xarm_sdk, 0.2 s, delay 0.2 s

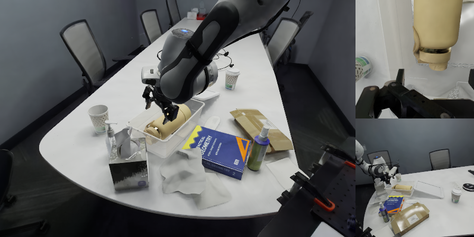R 698 214 155, 35 7 -94, -91 -21 -35, 88. Camera 142 573 606, 63 -53 -57, -63 -77 2
arm.set_servo_cartesian([697.9, 214.4, 155.5, -159.3, -0.6, -77.0])
arm.set_gripper_position(850)

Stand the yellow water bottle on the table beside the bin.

arm.set_servo_cartesian([692.6, 216.7, 148.0, -160.3, 0.2, -77.4])
